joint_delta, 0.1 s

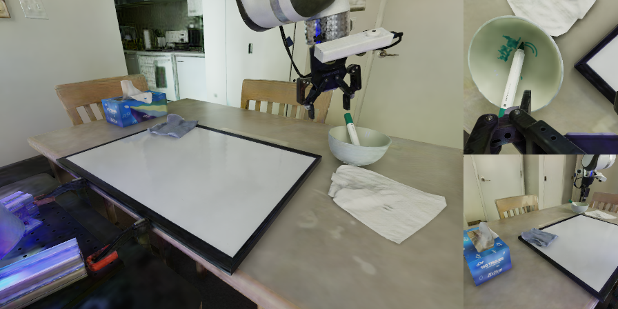R joints -25 33 0 -103 -7 147 -63, 640 -310 136, 15 -16 -97, -66 72 -22, 87. Camera 38 -447 304, 72 53 -44, 59 -81 0

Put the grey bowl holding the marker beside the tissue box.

R497554496538499512496460
